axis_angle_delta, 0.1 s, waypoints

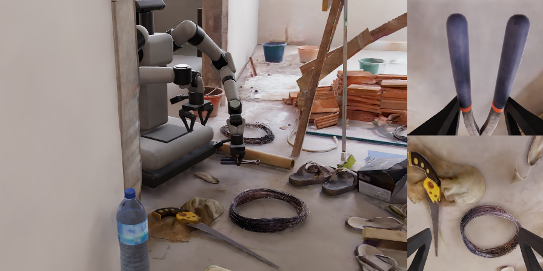R 356 -175 332, -1 1 -100, 0 100 1, 89. L 344 181 55, 7 2 -100, -53 84 -2, 45. Camera 1239 -1474 866, -52 79 -34, 84 55 0

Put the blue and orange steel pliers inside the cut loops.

right position: 0.0 0.2 0.2
left position: 0.3 5.4 5.7; rotation: -0.10 0.34 0.93 12.4; gripper: 0.0
